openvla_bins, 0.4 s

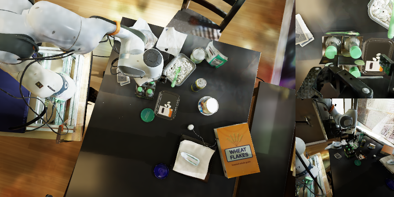R 24 -99 1031, 2 14 99, 98 21 -5, 80. Camera 1207, 0 -13 -99

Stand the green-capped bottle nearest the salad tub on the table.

128 128 127 129 127 129 232
